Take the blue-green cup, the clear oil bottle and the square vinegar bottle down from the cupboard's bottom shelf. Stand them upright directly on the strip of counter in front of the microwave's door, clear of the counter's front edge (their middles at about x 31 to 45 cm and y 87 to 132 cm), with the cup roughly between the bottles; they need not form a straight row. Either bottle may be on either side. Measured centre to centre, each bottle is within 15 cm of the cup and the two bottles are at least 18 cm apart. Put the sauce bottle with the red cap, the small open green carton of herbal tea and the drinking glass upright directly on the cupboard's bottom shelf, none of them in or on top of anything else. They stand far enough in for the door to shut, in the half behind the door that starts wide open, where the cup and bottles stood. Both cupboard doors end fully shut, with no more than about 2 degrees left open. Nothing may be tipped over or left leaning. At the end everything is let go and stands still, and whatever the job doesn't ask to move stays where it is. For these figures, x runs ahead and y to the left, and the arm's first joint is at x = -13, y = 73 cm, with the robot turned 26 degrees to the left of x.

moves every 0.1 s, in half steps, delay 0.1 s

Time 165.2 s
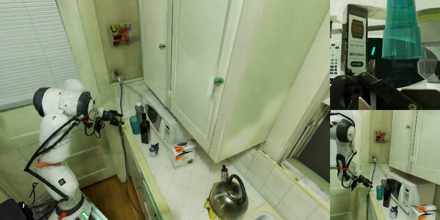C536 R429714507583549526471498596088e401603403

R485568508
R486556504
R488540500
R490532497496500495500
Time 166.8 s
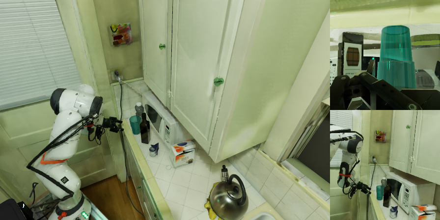C536 R425730509584547526471499596088e405613415

R499502493
R499502493
R501500494
R499500493
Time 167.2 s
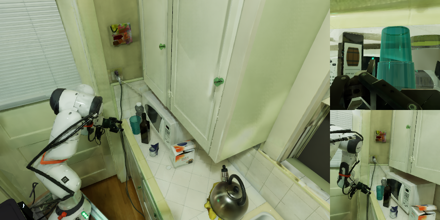C536 R425730509584547526471499596088e405613416

R499500493
R499500493
R500500496
hold
hold
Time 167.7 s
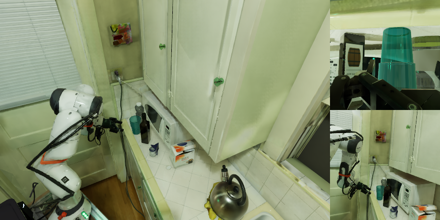C536 R425730508584547525471500596088e405613416

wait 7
R515510510
R529522522
R544532528
R553540536
R552544542
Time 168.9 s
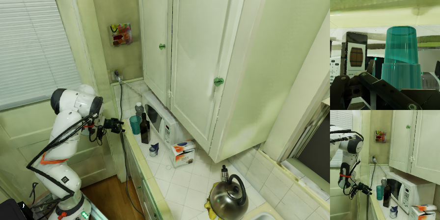C536 R430731507585546524473501596088e406613416

R550544543
R547540544502496505500
R547534544502494505500
R547530544502494505500
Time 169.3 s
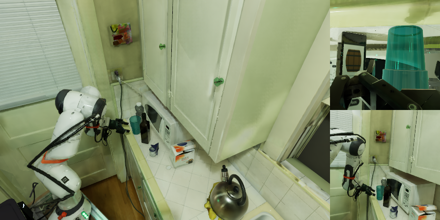C536 R438734510586545523473501596088e408616418

R548528542502494505500
R535526537502496505500
R531526535501496507500
R527526535501494507500
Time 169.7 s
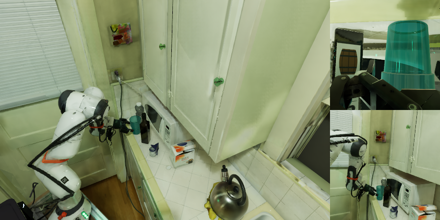C536 R444735512586545523474501596088e411618419

R525526534502494505500
R524526531502494505500
R523526529502494505500
R519526528501494507500
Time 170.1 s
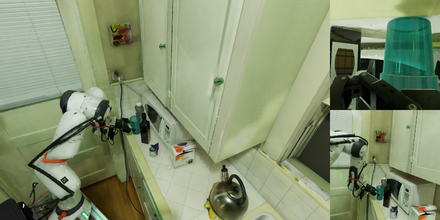C536 R447735513586545523474501596088e412618419

R515522522501494507500
R514518517502494505500
R510518515502494505500
R508518515502494505500
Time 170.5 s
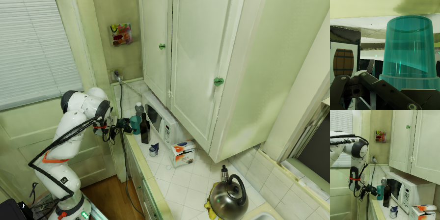C536 R449736513586545523474501596088e412619419

R505518516502494505500
R503516515502494505500
R503516515502494505500
R504516514502494505500
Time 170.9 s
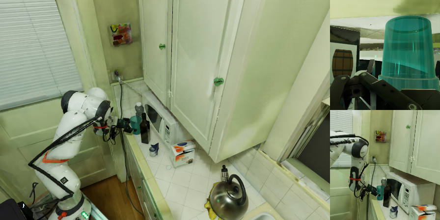C536 R450736514585546524472501596088e413619418

R504514509
R501510507
R499506506
R497500505
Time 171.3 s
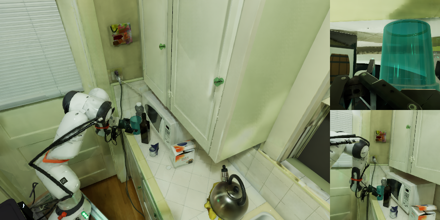C536 R451738515584547526471500596088e414619418

R495498504
R496498503
R497498501
hold
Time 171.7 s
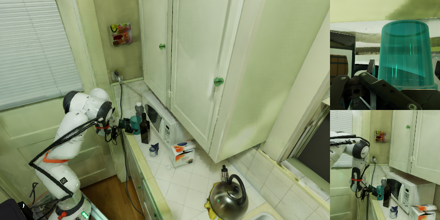C536 R450738515584548526470500596088e414619418

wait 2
R498498499501502498460
R498498499501502498460
R498498499501502498460
R501498498501502498460
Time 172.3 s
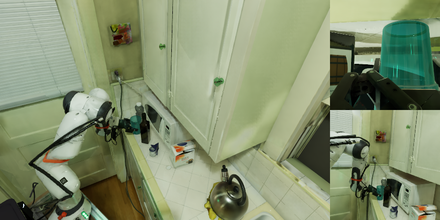C536 R450738516584548526470500595074e414619419

R501498498501502498460
R501498498501502498460
R506488501
R512476507
R525480509
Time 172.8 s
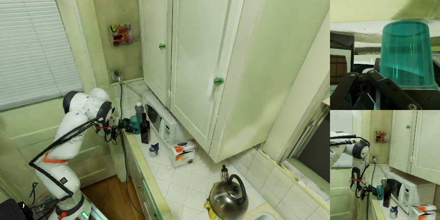C536 R450737516584547526471499596074e414620419

R534484509
R534490505
R533496502
R530500503
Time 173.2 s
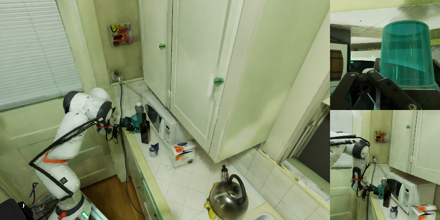C536 R453736517585546526472498596074e414620419

R529504502495496502490
R523508499495496502490
R518514496495496502490
R512518495495494502490
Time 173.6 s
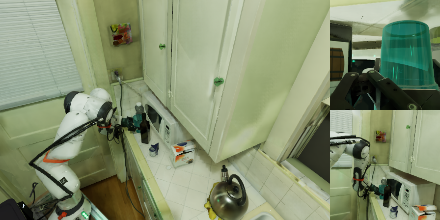C536 R456736517586546524473498596073e415620419

R509516496496494503490
R508510498496494503490
R508506498
R507502499
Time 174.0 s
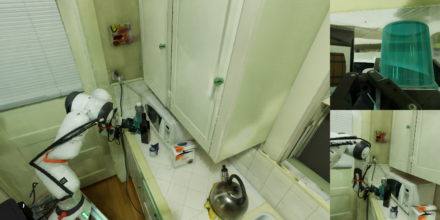C536 R457738516586546524473499596073e416621419

R507502499
R507502499
R507502499
R506500497
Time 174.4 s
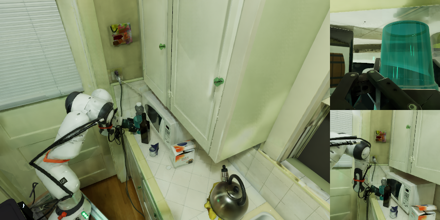C536 R457738517585546525472499596073e416621419

R502500496
R500500496
R498500495
R497500494
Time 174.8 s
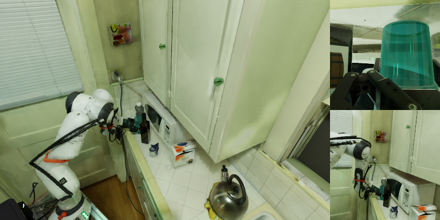C536 R458738517584547526471500596073e417621418

R497500494
R497500494
R497500494500500500515
R497500496500502500515
R497500496500502500515
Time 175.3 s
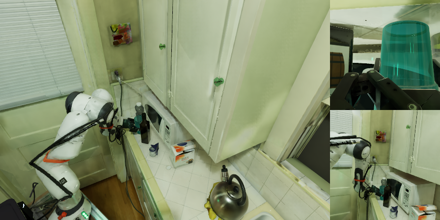C536 R458738516584547526470500596079e416620418

R500496500500502500509
R481488489
R461482476
R437480470
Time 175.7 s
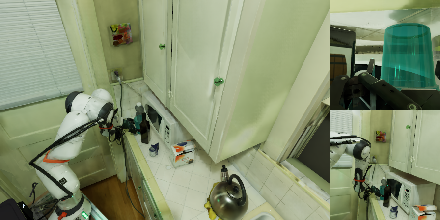C536 R457739515584547526470501595088e416620418

R420476468
R414470469
R417462468505504496500
R417444468504504493500
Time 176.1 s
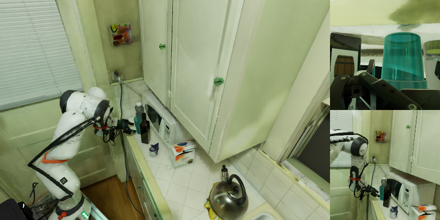C536 R444737511582550527469501595088e411615416

R416430466504506493500
R421418466504506493500
R427410467504506493500
R440418476502504492500
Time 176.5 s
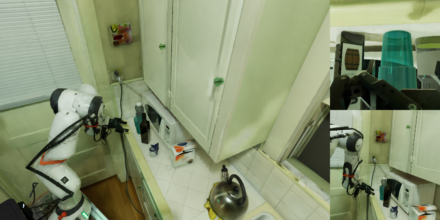C536 R433731508582550527469500595088e405611413

R450428487502504492500
R471450491499504493500
R485470494498504495500
R497482494497504494500
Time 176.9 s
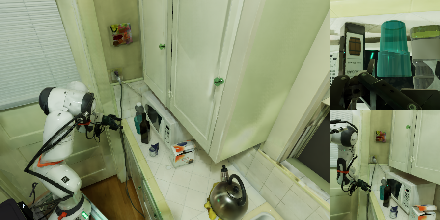C536 R425722507583549528469498595088e400606409

R501488494497504494500
R500488496498504495500
R500488496498504495500
R496490498
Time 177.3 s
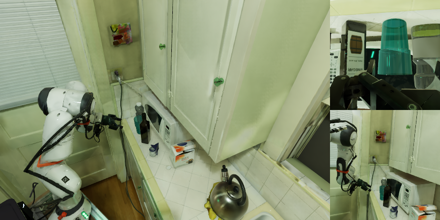C536 R426721506583548527470499595088e400606408

R495492502
R496496503
R499498506
R502500505
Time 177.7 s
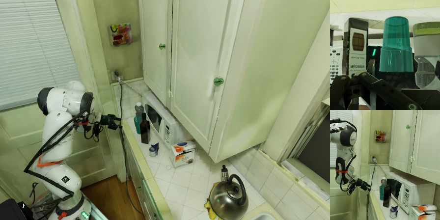C536 R425720506585547526471500596088e399606408

R502500505
R502500505
R501502503
R501504503
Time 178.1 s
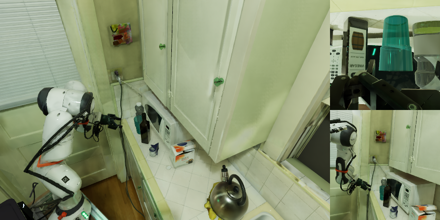C536 R425720506585547526471500596088e399606408

R502504501
R500504500
R500504500
R500504500
R500504500
R499504502
R501504503
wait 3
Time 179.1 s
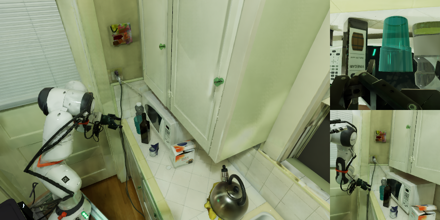C536 R425720506585547526471500596088e399606409

hold
hold
hold
hold
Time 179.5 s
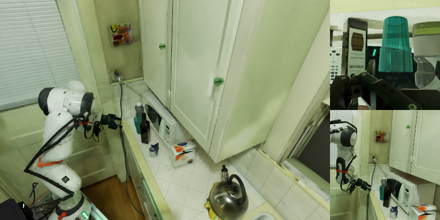C536 R425720506585547525471500596088e399606409

done
